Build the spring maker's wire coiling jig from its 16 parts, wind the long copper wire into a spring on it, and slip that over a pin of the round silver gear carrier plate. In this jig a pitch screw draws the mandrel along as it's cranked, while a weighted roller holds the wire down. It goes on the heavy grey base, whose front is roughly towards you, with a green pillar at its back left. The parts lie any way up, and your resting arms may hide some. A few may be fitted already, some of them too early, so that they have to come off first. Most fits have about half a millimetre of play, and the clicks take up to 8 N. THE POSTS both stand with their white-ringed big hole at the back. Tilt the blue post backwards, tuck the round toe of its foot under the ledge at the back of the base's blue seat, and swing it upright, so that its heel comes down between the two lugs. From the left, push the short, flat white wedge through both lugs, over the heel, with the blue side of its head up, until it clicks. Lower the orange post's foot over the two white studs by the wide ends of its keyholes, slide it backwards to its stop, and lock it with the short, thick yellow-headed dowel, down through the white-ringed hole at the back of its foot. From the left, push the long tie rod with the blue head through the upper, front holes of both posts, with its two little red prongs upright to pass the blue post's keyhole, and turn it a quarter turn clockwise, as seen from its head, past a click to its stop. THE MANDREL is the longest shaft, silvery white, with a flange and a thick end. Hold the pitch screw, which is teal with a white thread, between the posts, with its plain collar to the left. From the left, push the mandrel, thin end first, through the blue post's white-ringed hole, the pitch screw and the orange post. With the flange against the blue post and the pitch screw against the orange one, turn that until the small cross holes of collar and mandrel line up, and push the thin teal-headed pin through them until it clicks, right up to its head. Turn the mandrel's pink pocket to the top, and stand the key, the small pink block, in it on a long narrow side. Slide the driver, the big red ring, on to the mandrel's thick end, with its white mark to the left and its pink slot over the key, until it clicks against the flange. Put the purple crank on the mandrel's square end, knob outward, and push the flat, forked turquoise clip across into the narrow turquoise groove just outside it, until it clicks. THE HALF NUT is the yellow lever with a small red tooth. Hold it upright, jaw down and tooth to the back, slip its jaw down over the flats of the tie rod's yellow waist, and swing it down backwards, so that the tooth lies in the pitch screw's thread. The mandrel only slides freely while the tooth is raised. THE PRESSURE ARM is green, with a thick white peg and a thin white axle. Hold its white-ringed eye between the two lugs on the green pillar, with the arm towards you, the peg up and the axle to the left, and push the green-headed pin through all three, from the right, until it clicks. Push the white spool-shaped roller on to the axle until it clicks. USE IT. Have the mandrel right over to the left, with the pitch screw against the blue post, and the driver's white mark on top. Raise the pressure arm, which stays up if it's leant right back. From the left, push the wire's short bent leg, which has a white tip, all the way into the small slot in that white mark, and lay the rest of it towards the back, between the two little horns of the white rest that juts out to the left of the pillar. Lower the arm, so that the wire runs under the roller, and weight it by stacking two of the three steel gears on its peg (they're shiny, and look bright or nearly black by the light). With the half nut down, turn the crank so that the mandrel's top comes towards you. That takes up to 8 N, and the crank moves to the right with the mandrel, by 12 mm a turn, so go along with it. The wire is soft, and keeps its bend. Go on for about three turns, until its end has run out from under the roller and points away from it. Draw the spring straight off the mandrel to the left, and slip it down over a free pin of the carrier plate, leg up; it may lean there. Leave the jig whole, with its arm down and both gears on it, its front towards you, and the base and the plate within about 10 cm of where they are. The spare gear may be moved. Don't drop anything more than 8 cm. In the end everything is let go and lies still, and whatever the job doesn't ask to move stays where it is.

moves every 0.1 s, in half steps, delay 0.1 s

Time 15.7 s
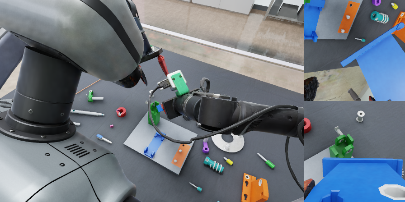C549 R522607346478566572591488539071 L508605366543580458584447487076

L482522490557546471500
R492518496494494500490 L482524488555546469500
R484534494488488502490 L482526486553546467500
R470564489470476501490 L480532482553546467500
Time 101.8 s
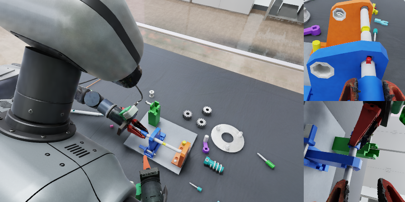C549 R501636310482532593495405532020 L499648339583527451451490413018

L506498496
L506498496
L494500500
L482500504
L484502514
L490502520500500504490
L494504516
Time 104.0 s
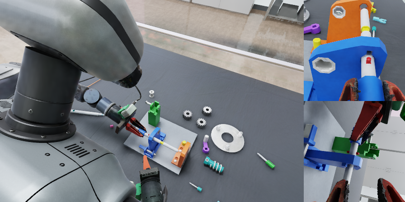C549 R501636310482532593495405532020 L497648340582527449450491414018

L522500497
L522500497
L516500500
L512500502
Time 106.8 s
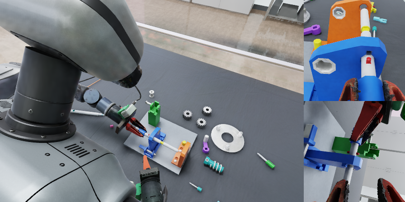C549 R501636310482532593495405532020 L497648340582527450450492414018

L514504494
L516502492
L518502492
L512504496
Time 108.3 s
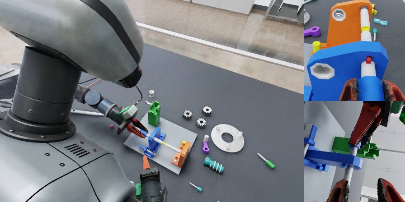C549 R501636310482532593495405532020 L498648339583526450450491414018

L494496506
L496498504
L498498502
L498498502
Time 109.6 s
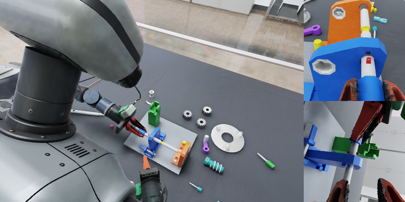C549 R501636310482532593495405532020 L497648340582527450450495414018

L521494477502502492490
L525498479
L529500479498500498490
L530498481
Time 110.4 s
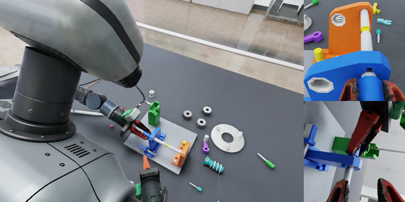C549 R501636310482532593495405532020 L502648337583527452450499413018

L512494490
L512494492
L510494494
L510494494
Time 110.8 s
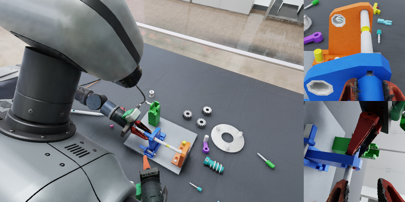C549 R501636310482532593495405532020 L502648337583527452450500413018

L510494494
L510494494
L508494494
L506494496
L506494496
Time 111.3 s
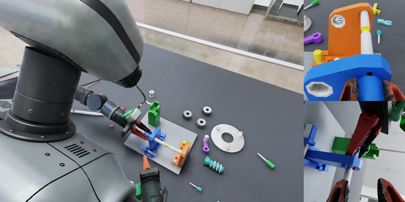C549 R501636310482532593495405532020 L502648337583527452450500413018

L498502500
L490508504498498500490
L490508504496498502517
L490508504498498502517
L490510502500500504514
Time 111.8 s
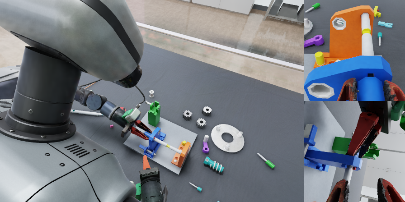C549 R501636310482532593495405532020 L503647337584525452450501413020

L484518492500504508500
L482520490500506508500
L482520492500506508500
L486518492500504506500
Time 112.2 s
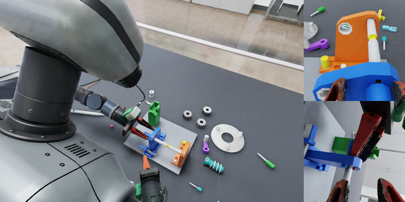C549 R501636310482532593495405532020 L504646338586523454452502412033

L490512494
L492508496
L488504502498502504500
L484500508496500504500
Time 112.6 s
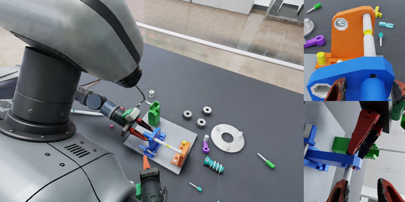C549 R501636310482532593495405532020 L502647337584525452450501413033

L488500508482498510500
L494504502470496513500
L500504500456494519500
L500504502445492523500
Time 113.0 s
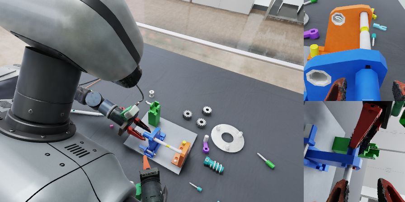C549 R501636310482532593495405532020 L500647338583524450453483414033

L500502502439492525500
L500502498437492524500
L500502500437490526500
L500504498435490526500
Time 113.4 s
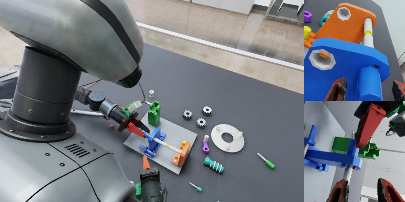C549 R501636310482532593495405532020 L499647339583516446465441428033

L500504500435492526500
L500504500433492526500
L500502500437492524500
L500504498439492525500
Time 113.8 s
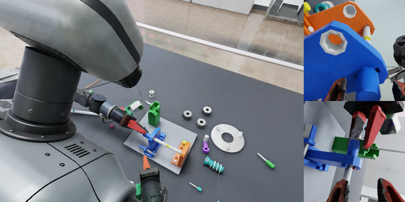C549 R501636310482532593495405532020 L499647340584507447483409462033

L500504498447492521500
L500504498458494517500
L500502498470496513500
L502502498480498508500
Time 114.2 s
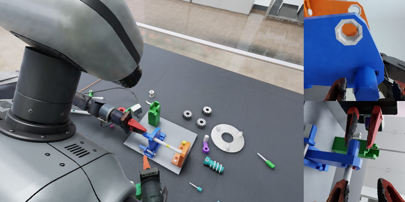C549 R501636310482532593495405532020 L498647340586501449496400492033

L502502498490498504500
L502502498
hold
hold
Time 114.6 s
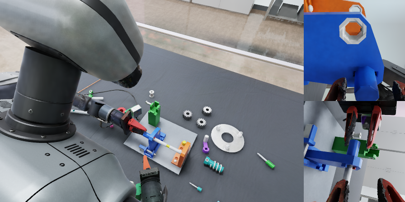C549 R501636310482532593495405532020 L498647340587500450500400500033

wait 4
L510502488502502498500
L517502478
L520502480
L518504488504500498500
L512502494
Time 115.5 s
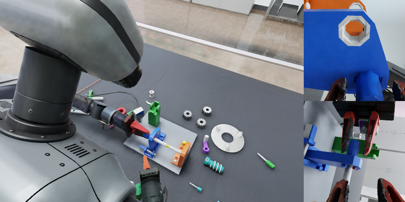C549 R501636310482532593495405532020 L501647337587499450500400500033

L504502500
L500502502500500500467
L500502502500500500467
L500502502502500500480
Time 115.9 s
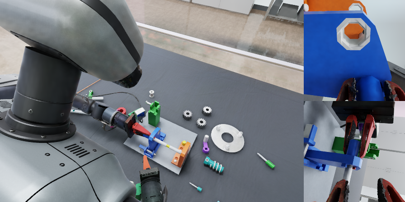C549 R501636310482532593495405532020 L502648337587500450499400500020

L500502502502500500482
L500500500500500500482
L500500500500500500482
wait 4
L502500500508500496490
L502502500516500490490
L502498498530500483490
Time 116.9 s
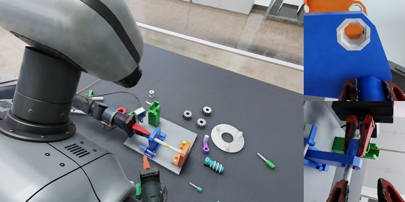C549 R501636310482532593495405532020 L502648337587500450497400496019

L502496494539500477490
L500498498545500475490
L498502504545498475490
L498502504547498475490
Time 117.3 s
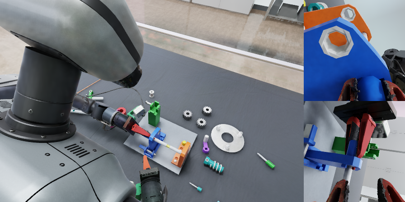C549 R501636310482532593495405532020 L503648337587499450483406472019

L500502502545500475490
L500500500545500475490
L500498500547500475490
L500498500547500475490
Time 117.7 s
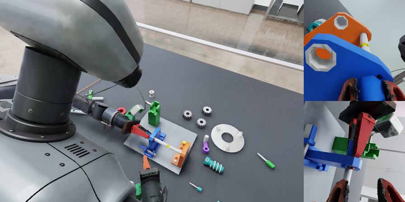C549 R501636310482532593495405532020 L503648337586499450464429440019

L500500502547498473490
L500500502547498473490
L500500502545500475490
L500500502545500475490
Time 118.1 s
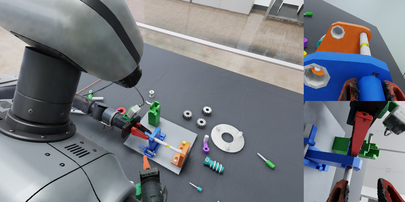C549 R501636310482532593495405532020 L503648337586499450453462420019

L500500502547500475490
L500498500541498477490
L500500502537498479490
L500500502522498487490
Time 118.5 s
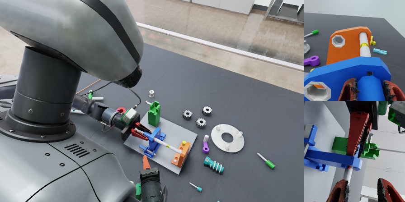C549 R501636310482532593495405532020 L503648337586500450450498414019

L502500502514500492490
L500498502506500498490
hold
hold
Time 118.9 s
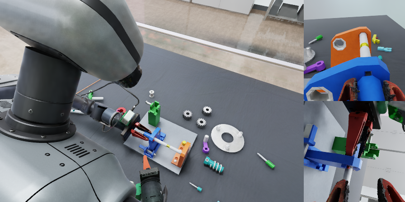C549 R501636310482532593495405532020 L503648337586499450450507414019

hold
L500500500512500494490
L500500500520500488490
L500500500520500488490
L500500500516500490490
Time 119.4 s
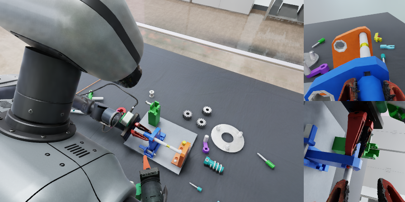C549 R501636310482532593495405532020 L503647337586500449450518415019

L500498500508500494490
hold
hold
hold
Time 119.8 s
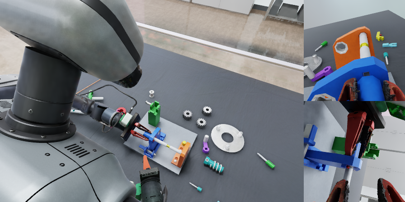C549 R501636310482532593495405532020 L503647337586500449451524416019

R504498506496502506500 L500498500502500500514
R508496514490504512500 L500500500502500500511
R515486526480508520500 L500500500500500500509
R517478534475508525500
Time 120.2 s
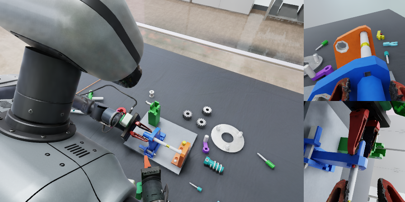C549 R501637310481536592498407536020 L503648337586500450451524416029

R517466544473510533500 L486498508
R521466549467512537500 L472498513
R525462551471512531500 L453500525498498502507
R533462555477512521500 L445500531498498504507
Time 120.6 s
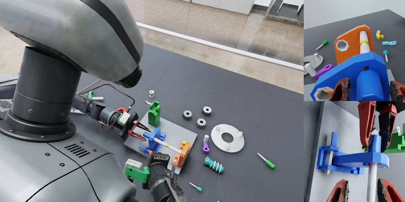C549 R504636314476557578529427562020 L500647338586500450451524416030

R531466549484508518500 L425502538498494508500
R525468545490506514500 L411502542500492512500
R525476535494506508500 L387506549500490514500
R523482527496504504500 L373508551500488516500
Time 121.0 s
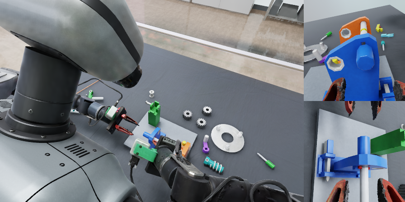C549 R506632320470564571543443570020 L486647345588504453453521414035

R516490516 L365510553498486518500
R514494510 L363508553498486518500
R506498504 L363512555498486518500
R504500502 L363514555498486518500
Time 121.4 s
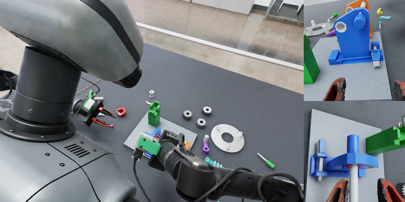C549 R508630323469564570544444571020 L462648355590512459458517411035

R504500502 L363514555500486518500
R504500502 L363514555500486518500
R504500502 L363514553500486518500
L363516551500486518500
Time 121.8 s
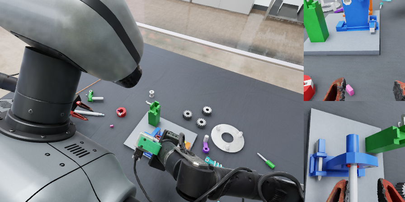C549 R508630323470564570544444570020 L437650364592521466463513408035

L365514551500486518500
L365514551500484520500
L367516549498484520500
L367518549498486518500
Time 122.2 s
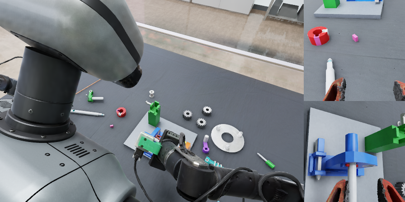C549 R508630323470565570544444570020 L412652374591531474470509405035

L371520547500486518500
L375522547500484520500
L395524539498486518500
L413526534498488516500
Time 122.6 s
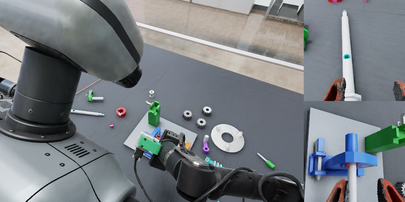C549 R508630323470564570544444570020 L388656383589542482478505403035

L441528527498488516500
L461532521498488514500
L486528510500492512500
L500522500500496510500
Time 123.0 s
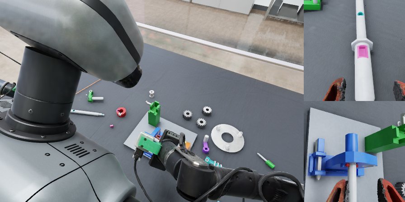C549 R508630323470565570544444570020 L377661388585551489485503401035

L506510494
L504504494
hold
hold
